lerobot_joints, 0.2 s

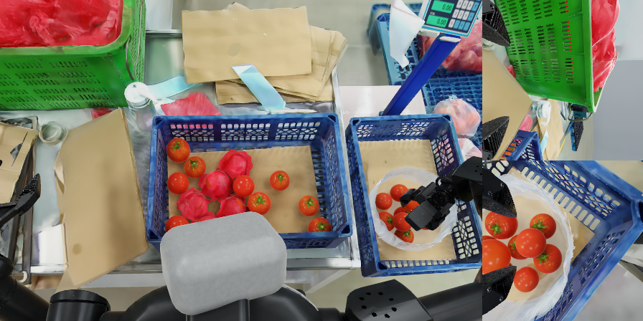R joints -54 -73 81 -60 28 -47 46, 335 -553 171, -3 3 -100, 77 63 0, 68. L joints 0 10 60 -137 -10 57 -88, 377 455 509, 90 -34 -26, -35 -94 1, 92. Camera 12 -26 1397, 38 -1 -92, -2 -100 1
{"right_j1.pos": -54.0, "right_j2.pos": -72.7, "right_j3.pos": 80.6, "right_j4.pos": -59.6, "right_j5.pos": 28.3, "right_j6.pos": -46.5, "right_j7.pos": 45.7, "right_grip.pos": 74, "left_j1.pos": 0.4, "left_j2.pos": 10.5, "left_j3.pos": 59.8, "left_j4.pos": -137.2, "left_j5.pos": -9.8, "left_j6.pos": 57.3, "left_j7.pos": -88.2, "left_grip.pos": 100}

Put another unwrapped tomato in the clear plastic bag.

{"right_j1.pos": -57.6, "right_j2.pos": -77.3, "right_j3.pos": 78.3, "right_j4.pos": -66.1, "right_j5.pos": 23.2, "right_j6.pos": -47.2, "right_j7.pos": 53.8, "right_grip.pos": 74, "left_j1.pos": 0.4, "left_j2.pos": 10.5, "left_j3.pos": 59.8, "left_j4.pos": -137.2, "left_j5.pos": -9.8, "left_j6.pos": 57.3, "left_j7.pos": -88.2, "left_grip.pos": 100}
